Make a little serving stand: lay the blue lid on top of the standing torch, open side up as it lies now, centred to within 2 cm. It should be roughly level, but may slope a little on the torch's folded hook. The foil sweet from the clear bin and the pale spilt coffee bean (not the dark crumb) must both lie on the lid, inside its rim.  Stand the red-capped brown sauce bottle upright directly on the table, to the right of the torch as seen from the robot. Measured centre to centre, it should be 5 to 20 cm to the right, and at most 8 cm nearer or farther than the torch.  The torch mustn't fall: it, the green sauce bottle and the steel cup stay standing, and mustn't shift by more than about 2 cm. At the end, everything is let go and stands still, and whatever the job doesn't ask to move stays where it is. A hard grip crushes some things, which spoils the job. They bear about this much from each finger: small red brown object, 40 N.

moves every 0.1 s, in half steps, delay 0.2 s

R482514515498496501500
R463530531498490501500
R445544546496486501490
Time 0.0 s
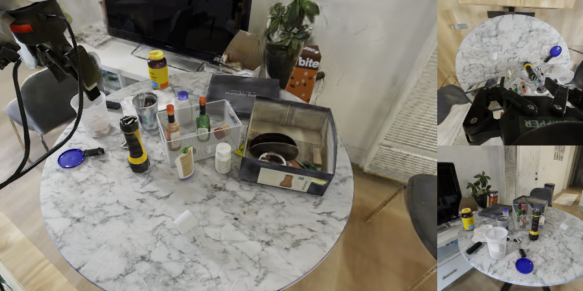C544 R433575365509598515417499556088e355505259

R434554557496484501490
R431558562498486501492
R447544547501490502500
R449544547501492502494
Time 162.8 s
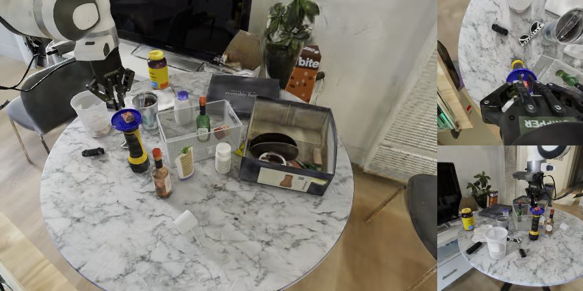C544 R425622420502600496569502573022e389497324

R507396495500502496534
R507438495500502496526
R507478495500504494517
R509498496498504494508
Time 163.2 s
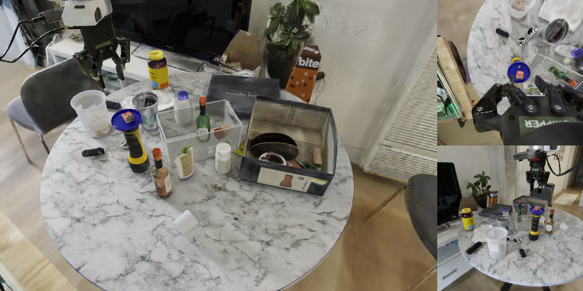C544 R425604419501600497568502573057e390494315

R510502498498502494500
R510502498498502494500
R508502499
R504502500
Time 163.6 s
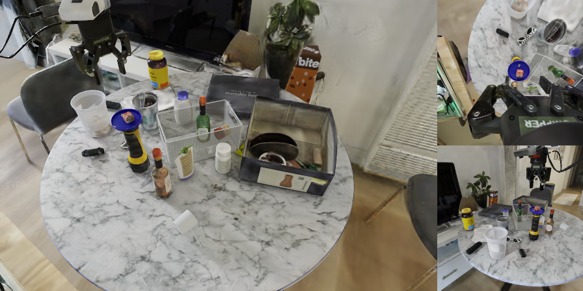C544 R425602419502600497569501573070e390494313

hold
hold
hold
hold
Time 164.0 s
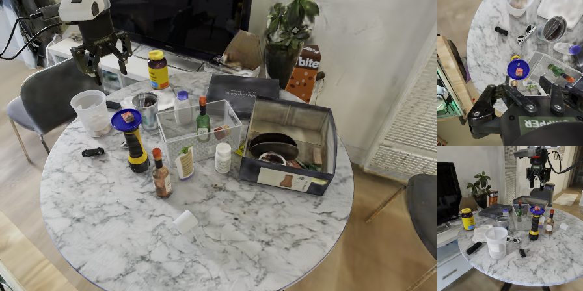C544 R426602419503600496569500572070e390494314

hold
hold
hold
hold
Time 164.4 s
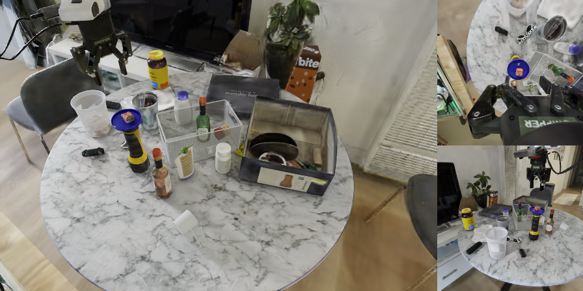C544 R426602419503600496569500572070e390494314

hold
hold
hold
hold
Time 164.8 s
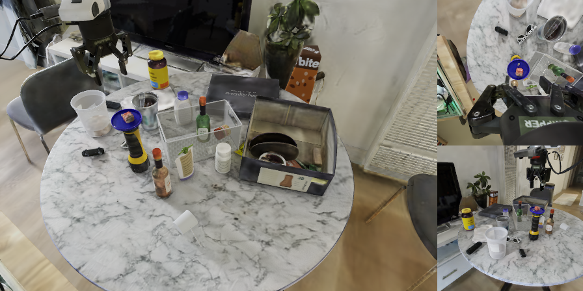C544 R426602419503600496569500572070e390494314

hold
hold
hold
hold
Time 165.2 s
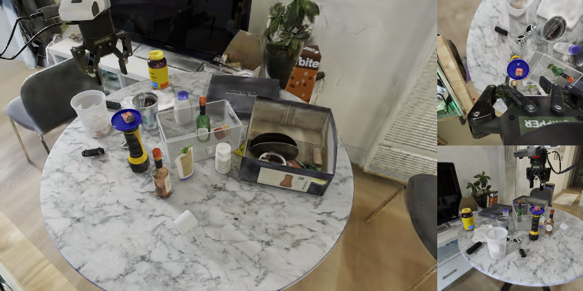C544 R426602419504600496569500572070e390494314

done
